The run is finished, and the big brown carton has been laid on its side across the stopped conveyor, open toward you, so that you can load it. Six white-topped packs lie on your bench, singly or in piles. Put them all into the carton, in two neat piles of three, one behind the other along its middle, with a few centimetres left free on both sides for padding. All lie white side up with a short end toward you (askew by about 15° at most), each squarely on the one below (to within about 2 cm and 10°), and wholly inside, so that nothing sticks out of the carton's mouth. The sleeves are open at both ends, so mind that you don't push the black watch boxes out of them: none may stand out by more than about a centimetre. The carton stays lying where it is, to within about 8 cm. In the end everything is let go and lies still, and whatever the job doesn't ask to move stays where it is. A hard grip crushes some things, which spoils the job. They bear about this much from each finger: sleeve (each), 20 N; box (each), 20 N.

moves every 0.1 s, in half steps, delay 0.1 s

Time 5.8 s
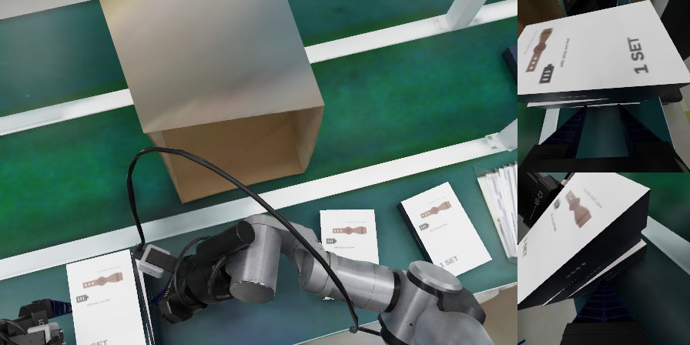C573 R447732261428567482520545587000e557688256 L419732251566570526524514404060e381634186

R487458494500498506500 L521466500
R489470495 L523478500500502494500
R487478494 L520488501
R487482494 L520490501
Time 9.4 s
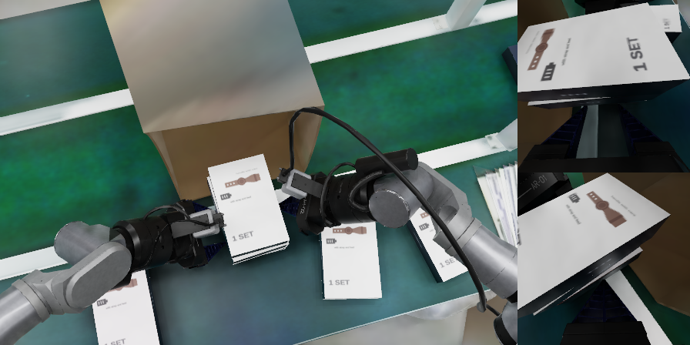C573 R505739307428568510524512596000e597675253 L479739297566570528526514404060e399658230

R482510503e483518493 L518506509
R486508496e487516494 L516504502501502498500
R495504496499500502500 L511498499
R502502499 L507494498501502498500
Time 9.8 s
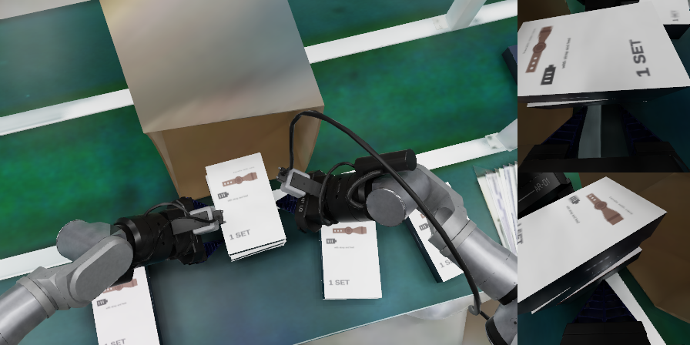C573 R505742309427567512524510597000e595677252 L478743299565570528526514404060e401660231

R507502498501500498500 L503496497
R510502501 L499496496
R512500501 L495496496
R514498502 L489496495
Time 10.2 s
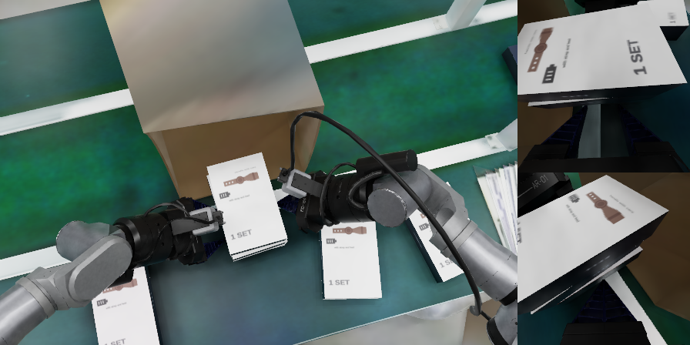C573 R506742309427567512524509597000e595677252 L478742299566570528525514404060e400660230

R517496505 L487496494
R512496503 L493496496
R506498502 L499498498
hold
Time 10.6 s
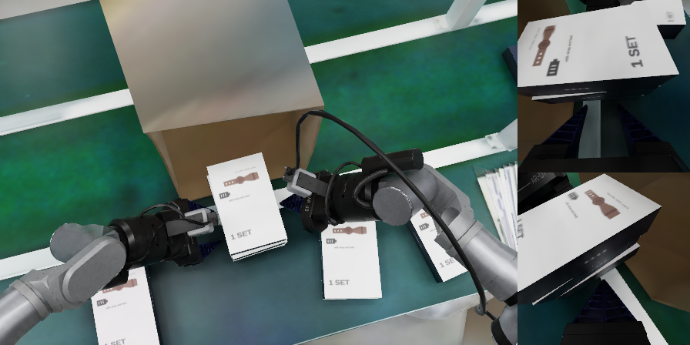C573 R508742309427568512524510597000e597676251 L476742298566570528525514404060e399660229

hold
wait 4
R511490476494514492500 L491494502501486496460
R520480450488526484500 L484488506503472490460
R515472431488524484500 L483490502501470488460
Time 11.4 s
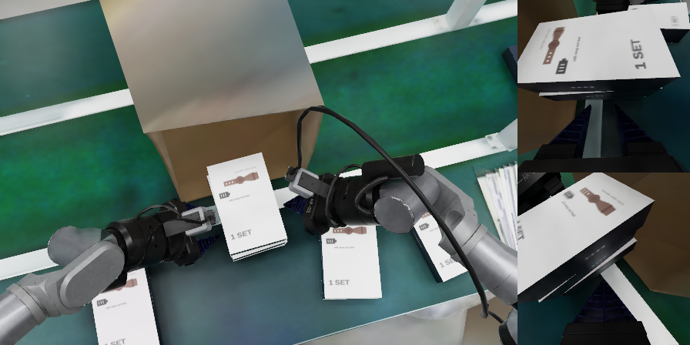C573 R510740307432571515533512594000e599675249 L475740299565568534533514407036e398659228

R513472429488524484500 L485490502501472488473
R516472434488526484500 L484488504501472488488
R516470436488526484500 L485488502501470488500
R513474439488526482540 L485488502503472488500
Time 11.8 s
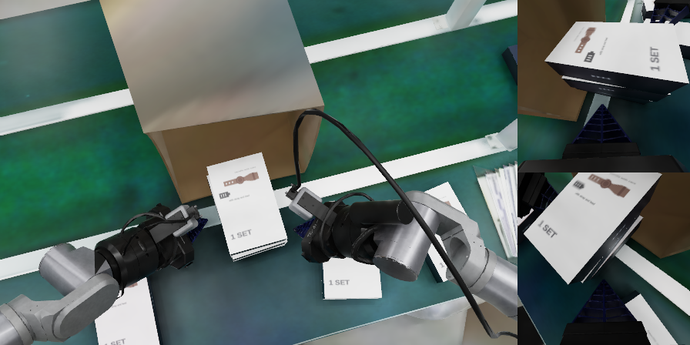C573 R515735293446581520554515583000e604673245 L471738301562562549554511417000e394658222

R507476444488526482540 L484484506504470486500
R485490456488524484540 L482486505502468486500
R468502473490524485539 L486484506502468486500
R458508478488526484525 L485488508502470486500
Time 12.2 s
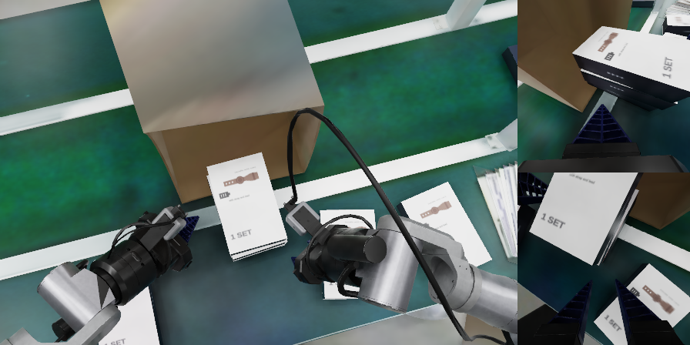C573 R516732284462590522572513568052e598677247 L466735302554556563572508431000e395669208

R455512482488526484510 L487490511502470486500
R456516486488526484500 L494506523503472490500
R459516485486526484500e415506551 L504518532504476495500
R459518489486528482500e419492554 L504528538503476497500
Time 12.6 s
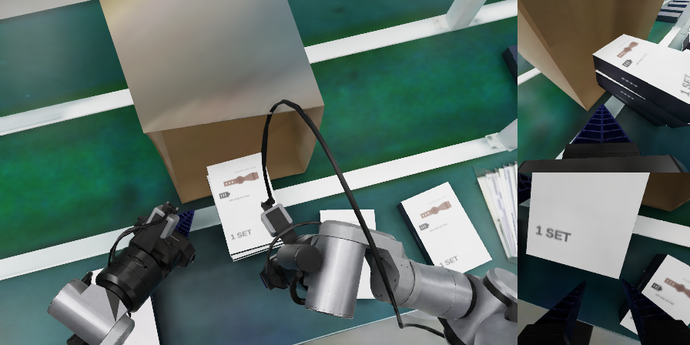C573 R507735280478596520586510549069e580684254 L465734306544550574585504447000e404682198

R462520496489526480500 L503534540504476495500
R461526506488524484500 L504534538504480495500
R466532520490522485500e434480536 L503532534501482496500
R479522530494514490500e464468542 L501528527501488498500
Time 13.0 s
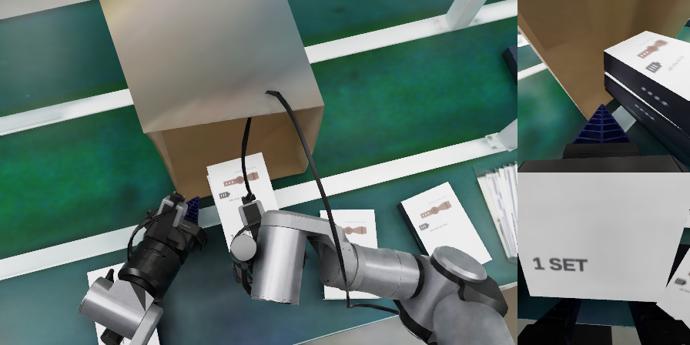C573 R499740280493599513595503531069e564684262 L466740314533547582592504461000e418692197

R489508534499504496500 L501524519
R492502537 L496522514
R489500541 L499518510498500501500e519506507
R485496548e489460539 L499516502e518508501
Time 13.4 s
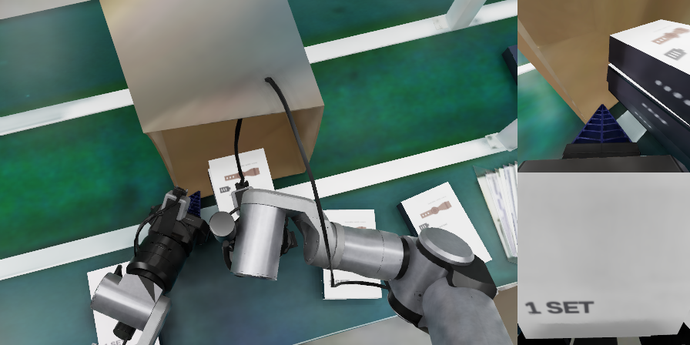C573 R497742286497599512596500527069e559679268 L466744318530547583593503464000e424694199

R486496552e488454542 L497516495
R490498566 L496516493
R487500561502502499500 L496516493
R484498560 L496516493
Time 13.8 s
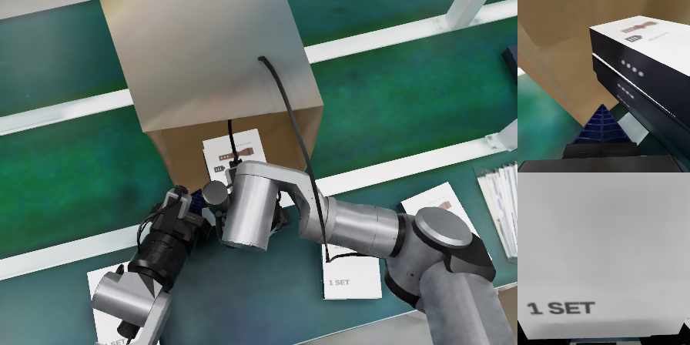C573 R494741297497599512596500527069e555672274 L466744319531546583593503464000e426695199

R483496562e473468522 L496516493
R483496562506502502500e478468519 L496516493
R487498563510502501500 L496516493
R487500561512500501500 L496516493
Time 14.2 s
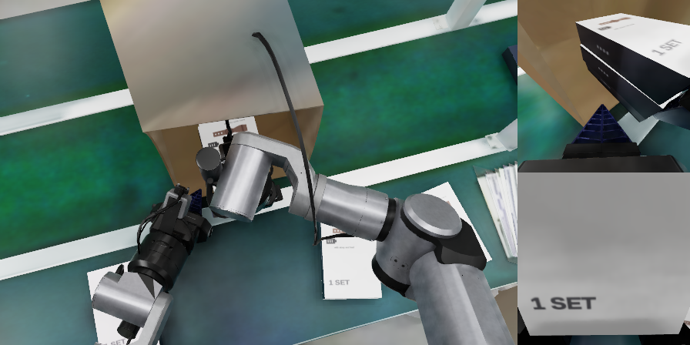C573 R490741309496599514597500526069e550667277 L466744319531546583593503464000e426695199

R485498562514500502500 L496516493
R486498560514500504500 L496516493
R485498554514500504500 L496516493
R492500537510500501500 L496516493
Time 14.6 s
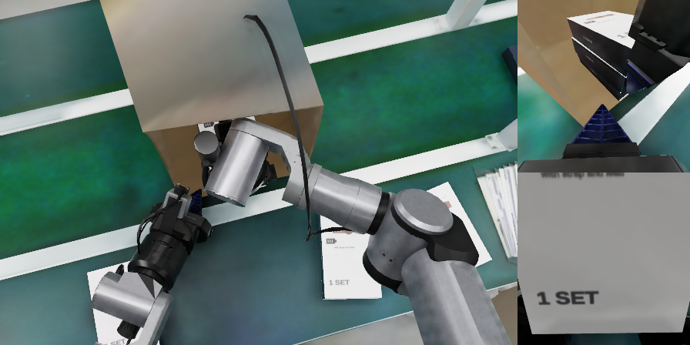C573 R487741320494597522597500526069e547665278 L466744319531546583593503464000e426695199

R492500529508500500500 L496516493e512504495
R492500531510500503500 L496516493e512504495
R491498533512500503500 L496516493494498500500
R496498524508500500500 L498514493
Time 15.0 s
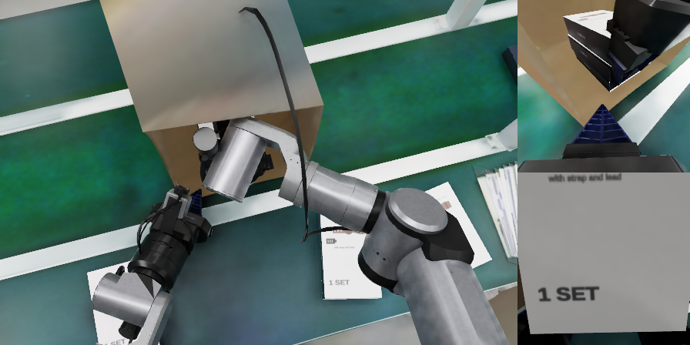C573 R485741327492595529597500526069e545664278 L466744319531546583593503464000e427696199

R497500520508500500500 L498514493
R497500512 L498514493
R497500510 L498514493
R497500512504500501500 L498514493
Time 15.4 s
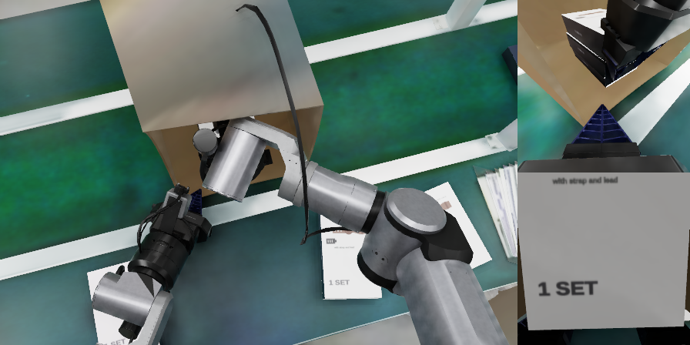C573 R485741330491594533597500526069e545664278 L466744319530546583593503464000e427696199

R496498515506500502500 L498514493
R496500515506498502500 L498514493
R497500512 L498514493
R500500506 L498514493
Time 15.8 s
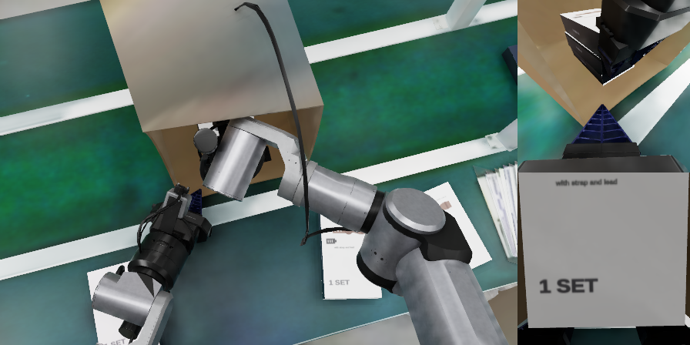C573 R484741333490593535597500526069e544664278 L466744319530546583593503464000e427696199

L498514493
L498514493
L498514493
L498514493
L498514493
L498514493
L498514493
L498514493
R506500471 L498496485498502501500
R514500442 L498480477500504500500
R514504442 L501474482500504500500
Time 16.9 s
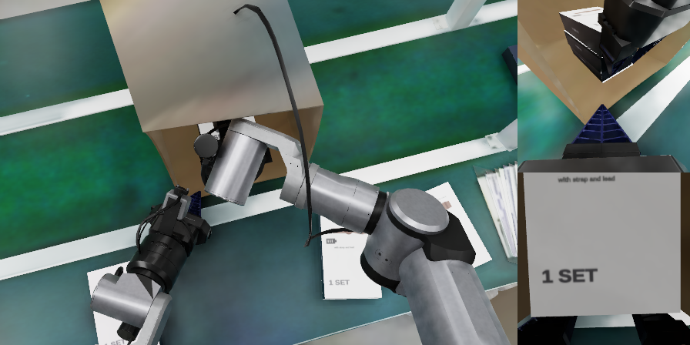C573 R485740330490592537597500526069e547665278 L466744317531548582593503464000e426695197

R513502444 L504470478502508501500
R518500434 L503466468502512499500
R519502424 L500470461500514500500
R511502453 L504478478502510501500
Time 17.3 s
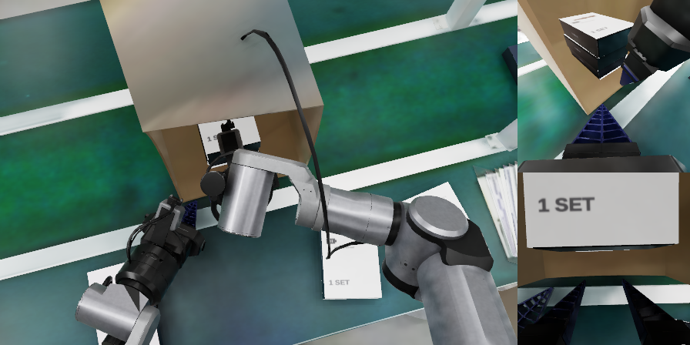C573 R488740318490593537597500526069e555669276 L465740310535548580591503458000e419693193

R521496460498496506460 L519482482501514502540e489494493
R542490453497492510460 L534480474501520504540e484490500
R543490448495490509460 L530476475501518504540
R542486451496486514464 L541482480500522506529
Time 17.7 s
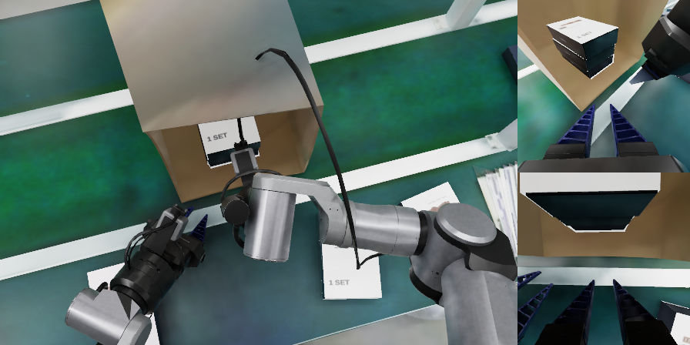C573 R494739309485592536595504530029e567670274 L468737304542550575586504449037e414690192

R550482456495482517477e601500465 L552480483502528507516
R556484461496484515495e598494461 L552480485502526507506
R555484467496488514500 L547482486500524506500
R562486469497488512500 L550482485501524504500
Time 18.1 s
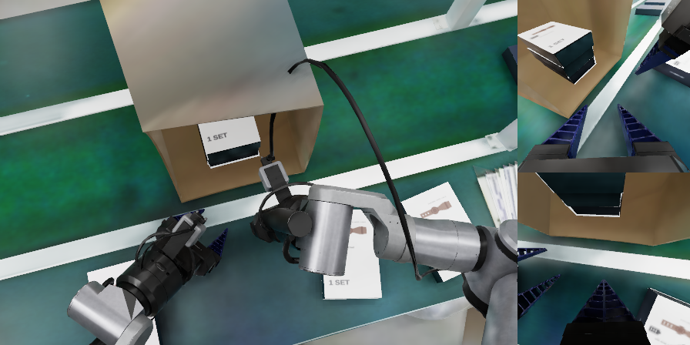C573 R504735301471591531590515541000e586669267 L477735300552553567576507435059e409687197

R568488473497486512500 L547484486502524507500e499494527
R570490473497488512500 L547484486502524507500e503498526
R570490478497490512500 L547482488501522504500
R568490477497490512500 L547482488501522504500
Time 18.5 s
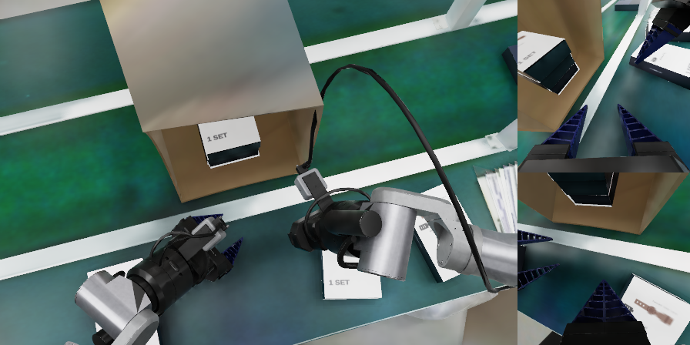C573 R516733297461588527585522548000e603661260 L484734297558556558565510425059e408685202

R545494486498496506500 L533484493503516503500
R546496484496494505500 L531486492503516503500
R555490480497490510500 L539488486501520504500
R577492484498492508500 L543484487501522504500
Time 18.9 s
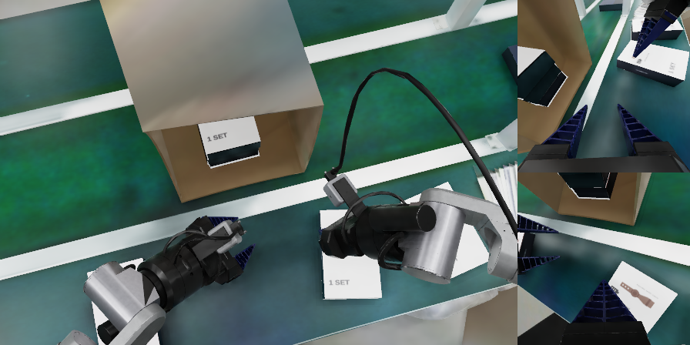C573 R528731293452585522578530555000e615648251 L492732294564559549554512417059e408683208

R549498487496496505500 L529488493501514502500
R551498489497496503500e517456478 L533488493503516503500
R559492481497490510500 L546488484501522504500
R570494486498494508500 L550482485501522504500
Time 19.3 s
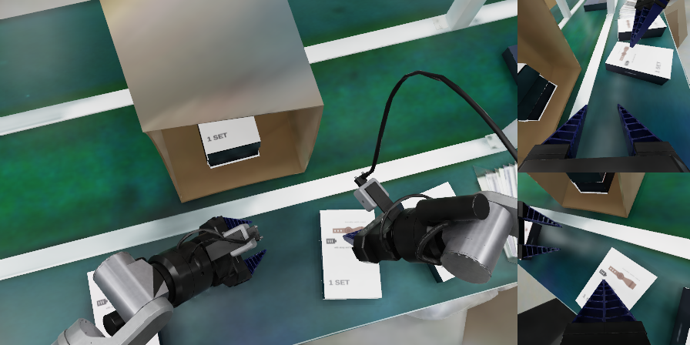C573 R539729290445582517572535560000e620635246 L498731291567562541543513411059e408682214

R566496487496494505500 L555482482502528507500
R560494485496494507500 L562482478500534508500
R544498491 L547484486501524504500
R538500492498498501500 L540486490503518503500e526500528
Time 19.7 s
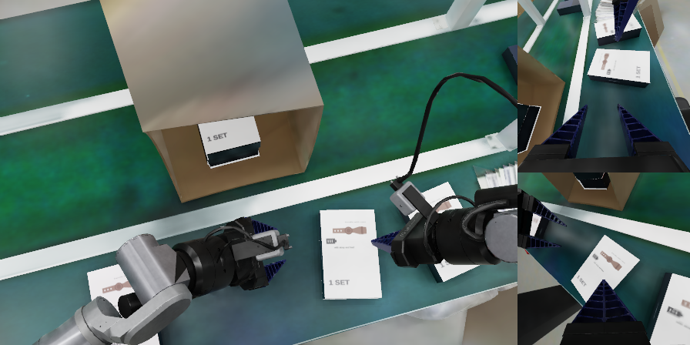C573 R551727287440579513566540564000e622625241 L508728286570566527525514404059e412679223

R532496490499494504500 L540490484501520504500e527500528
R533498493497498503500 L541484486501520502500
R525498492497498503500 L531488492501516502500
R518498495 L527490493501512502500
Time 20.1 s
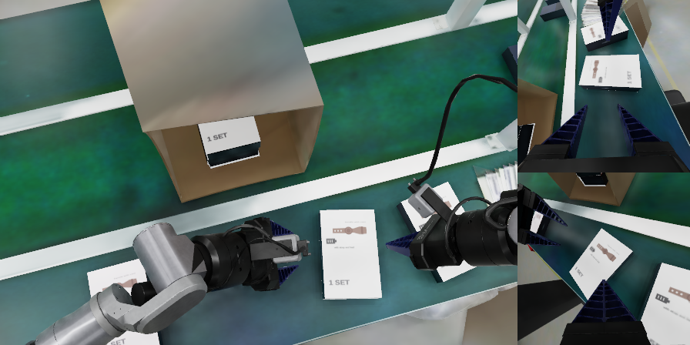C573 R557727286438577511563541566000e622623239 L514727284571568520514514402059e416679228

R514498495497500503500 L522490494501510502500
R512498495e507516483 L521492493500510500500
R511498497499500502500e507518481 L520492495500510500500
R509496496 L520492495502508501500
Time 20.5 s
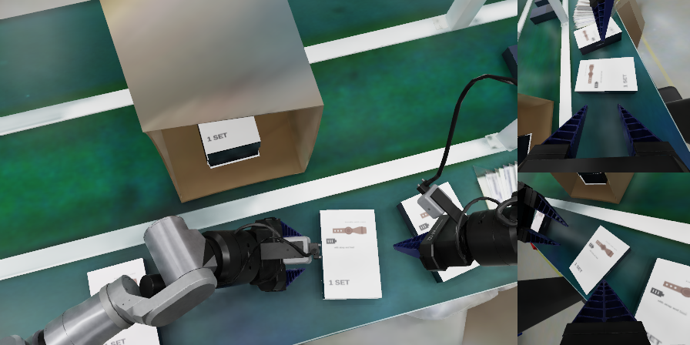C573 R560726285436577510562543566000e623624237 L518727282570569514507514401059e418678232

R511498497499498502500 L520490495502508501500
R507498496 L518492495502508501500
R503498497 L513492497502506499500
Re503514490 L509494496
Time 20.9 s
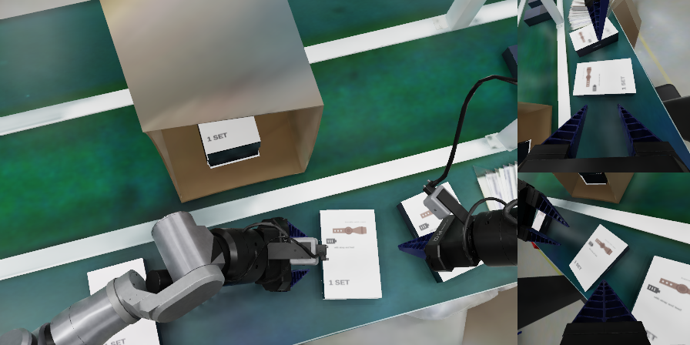C573 R562726285436576509560543567000e624626235 L520726282570571511503514401059e420677234

Re503514490 L507494498
L506494500
L506494500
L506494500
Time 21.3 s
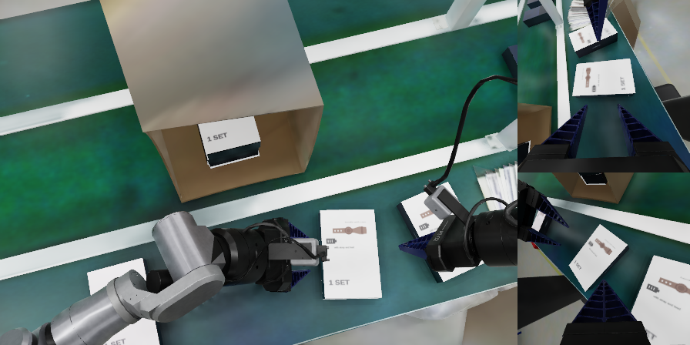C573 R562726285436576509560543567000e624627234 L520726281570571511502514401059e421677234

L506494500
L504496501
L502496501
hold
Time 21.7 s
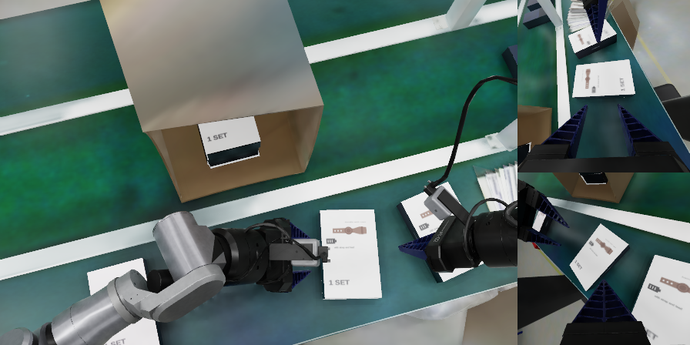C573 R562726284435576509560543567000e624627234 L521726281570570511501514401059e421677234

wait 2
R498530499 L507530498
R494560498 L511558497
R492566498 L507572491
R487560501e493572496 L510566494
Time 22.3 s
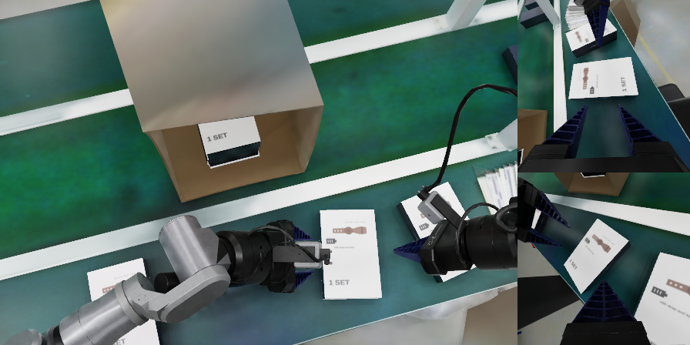C573 R561733284435576509560544567000e624634233 L523732281571570511501515401059e423679233

R483558502e489572495 L516564496
R487534501 L509540496
R485512500499500502500 L511518497
R479506500 L523508498
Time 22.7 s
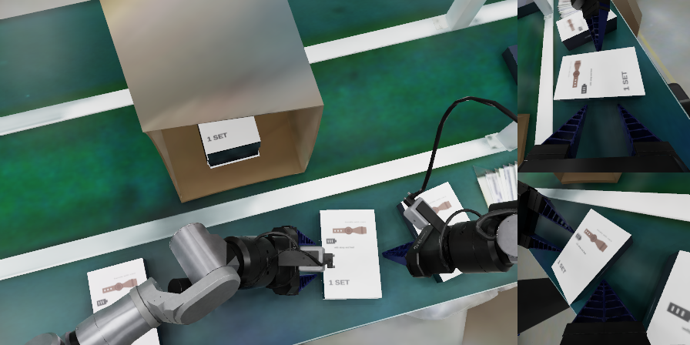C573 R558742284435575509560544567000e623645233 L525742281571570511501515401059e427683231

R478504498 L524502494499500498500
R482498499499498502500 L516498496
R484490498 L514492495
R484486498 L514486495
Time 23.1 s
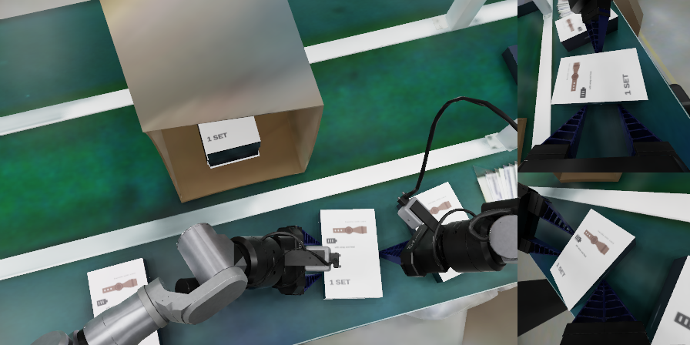C573 R557743284436576509560543567000e622645234 L528743281570570511502514401059e429683232

R485472496 L514470495
R486458498 L514454495
R485460500 L513454497502502494500
R486468498 L514462495502502494500
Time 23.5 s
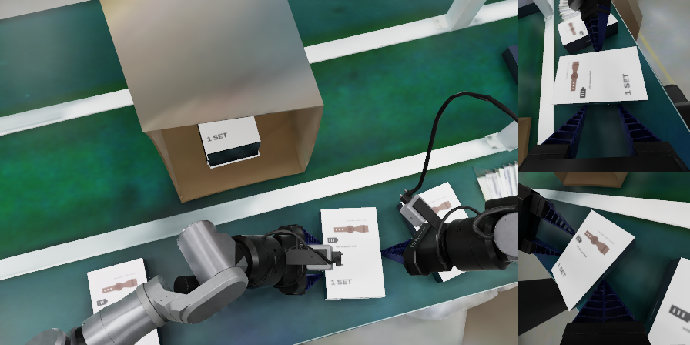C573 R557738284436576508560544567000e623642234 L528738281570571511502514401059e428682233

R486480496 L512476495
R486490498 L513484497
R486494496 L512488495
R486494496 L512490495
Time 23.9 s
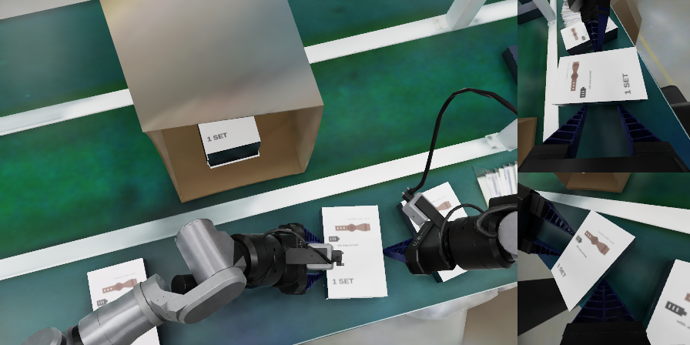C573 R557736284436576508560544567000e623640234 L528736281571570511502514401059e427681233

R486494498 L512490495
R486494498 L511490497
R486494498 L511490497
R486494498 L511490497
R457494507505494505500 L485492502501498496500
R429496516511488505500 L456492509501492496500
R421494518511486505500 L450496509501492498500
R423494516511484505500 L452494508499492496500
R421494518512484508500 L450492509501492496500
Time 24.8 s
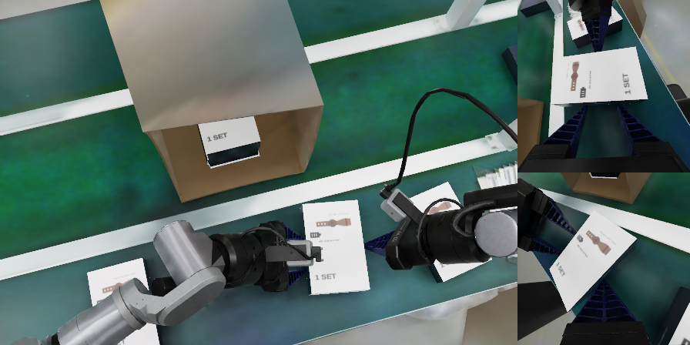C573 R546736288435575509555539574000e621644238 L518736283570570515507514401059e421680230

R421494516511486507500 L452494508501492498500
R423496516509486505500 L452494508501492496500
R419496517511484505500 L450494509501490496500
R423496516511486505500 L454494508501492496500
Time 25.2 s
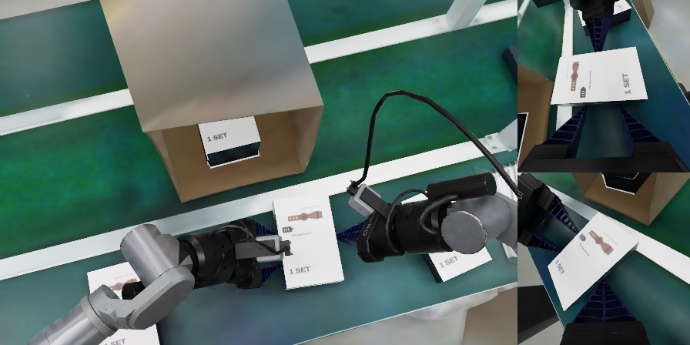C573 R533737292433574508546533582000e617652244 L505737285568570520513514402059e413679225

R425496515511486505500 L456490509501492496500
R419494517511484507500 L450492509499490496500
R423494516509486507500 L454494510501492496500
R426496521513486506500 L456494517501492496500
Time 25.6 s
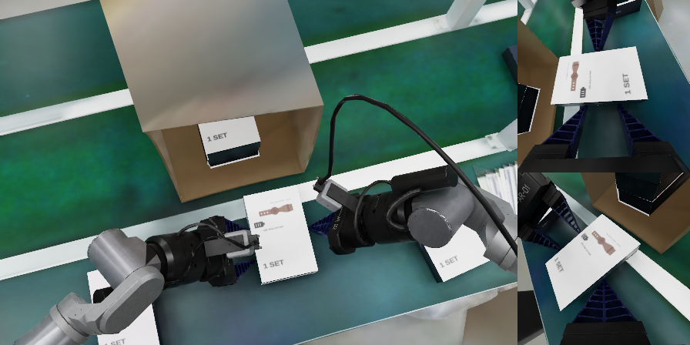C573 R520737296431572507537527589000e610659250 L492737288567570524520514403059e406676220

R424498527515486506500e454544525 L454496523499492496500
R436496520513488506500e462536519 L466498520501494496500
R453496529515492506500 L481500530
R461500537517492507500 L489502539
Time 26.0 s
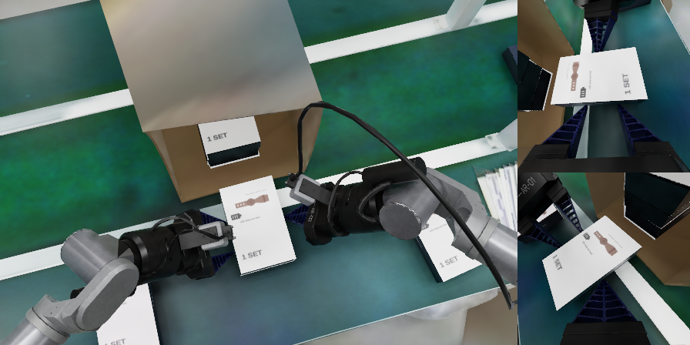C573 R509738302430571509529518594000e603666254 L482738292566570527525514404059e403674218

R469500531512494508500 L496500536
R477506516507496506500 L502506521
R479514509503498505500 L506512514
R482512503 L509512507
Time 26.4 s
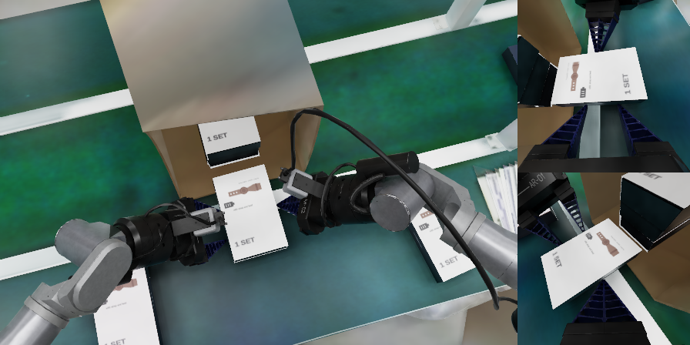C573 R506740308428568512526510596000e600669256 L479740298566570528525515404059e405675221

R488508499 L510508503
R497502497500498500500 L502502499499500498500
R499498498 L497502495
R502498499 L493502494499500502500
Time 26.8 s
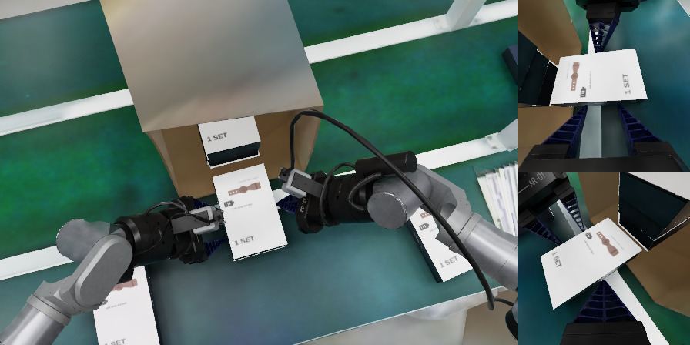C573 R506742309428568512526510596000e599670256 L479741299566569528525514404059e406675222

R502498501 L493502496
R508498502 L493500494
R514498504 L488500492
R515498504 L486500492
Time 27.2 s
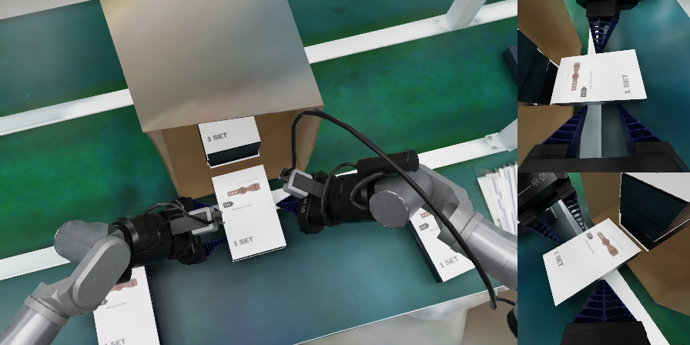C573 R506741309427568512525510596000e599670256 L477741299566570528525515404059e405675221

R510498503 L491500493
R506500502 L495502495
L497502497
L497502497
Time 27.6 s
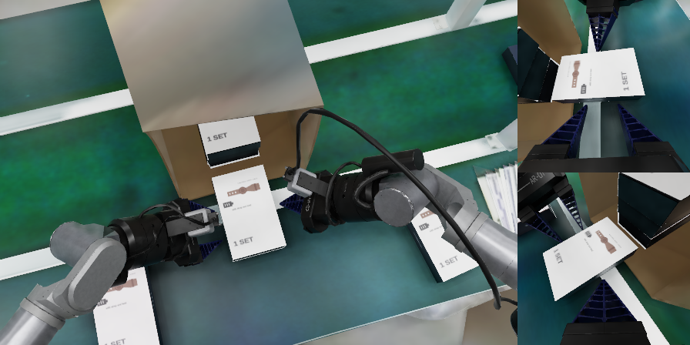C573 R508741309427568512525510596000e600669256 L476741298566570528525515404059e404674220

L497502497
L497502497
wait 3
R521468491499502498500 L504470485
R541436480497504497500 L508438471
R554444484497504495500 L524444473
